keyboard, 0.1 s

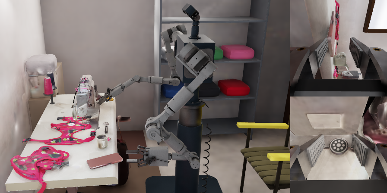R -335 824 2155, -84 53 -7, -9 -1 100, 49. L -81 819 1354, -100 0 0, 0 -100 0, 40. Base. Camera 846, 0 34 94, 100 0 0

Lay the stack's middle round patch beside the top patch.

R> x4 L> z2
